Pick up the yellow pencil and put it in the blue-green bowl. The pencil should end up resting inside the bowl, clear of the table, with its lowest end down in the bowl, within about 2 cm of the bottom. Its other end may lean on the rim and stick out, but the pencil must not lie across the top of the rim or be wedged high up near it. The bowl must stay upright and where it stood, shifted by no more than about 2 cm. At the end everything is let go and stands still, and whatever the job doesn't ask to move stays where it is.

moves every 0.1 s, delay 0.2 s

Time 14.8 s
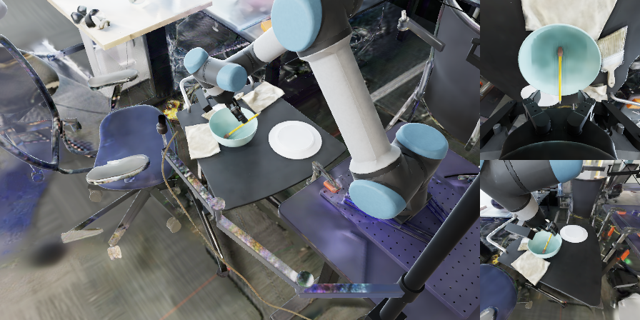C549 R498733509546587516466501594085

R500480501
R499486501
R499492501
R499497501
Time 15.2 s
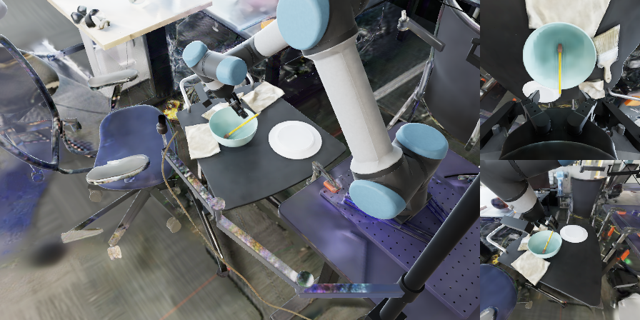C549 R498727509546587517465500594085

R500497501
R500497501
R500498501
hold
hold
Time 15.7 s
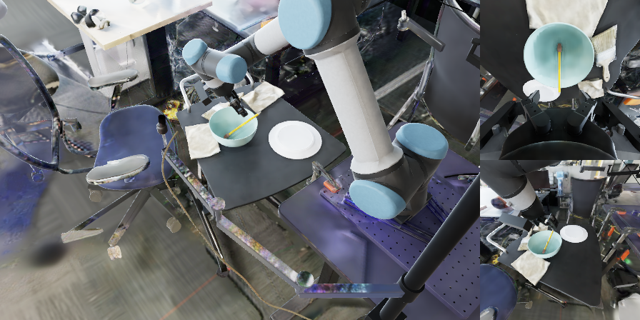C549 R497727509546587517465500594085

hold
hold
hold
hold
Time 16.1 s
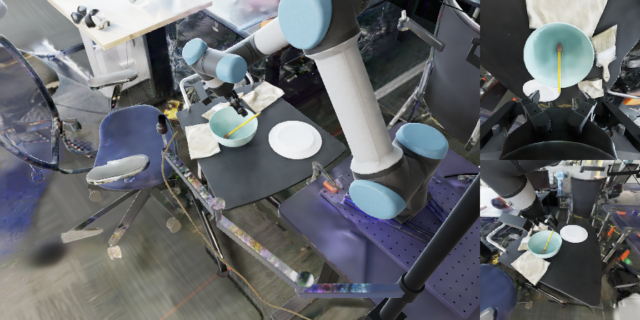C549 R498727509546587517465500594085

hold
hold
hold
hold
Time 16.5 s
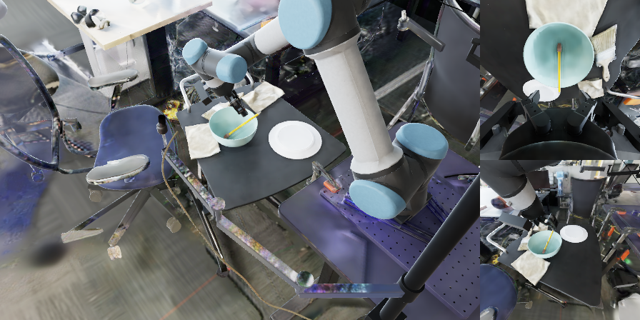C549 R498727510546587517465500594085

hold
hold
hold
hold
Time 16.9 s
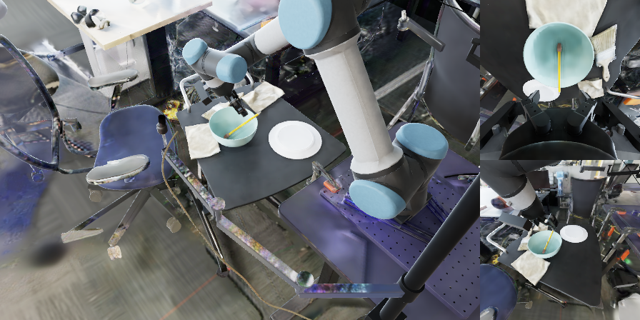C549 R498727510546587517465500594085

done
